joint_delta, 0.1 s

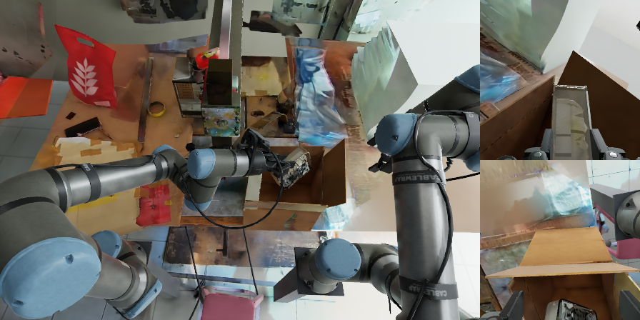R joints -90 -55 -104 -107 105 101, 239 -419 402, 5 24 -97, -98 19 0, 87. L joints -131 -89 -130 9 66 -10, 265 -198 321, 33 -84 -42, -79 -50 36, 37. Camera -180 -42 1030, 53 -1 -85, 3 -100 3

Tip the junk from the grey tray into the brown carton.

R500500500500500500501 L502504518444480726490
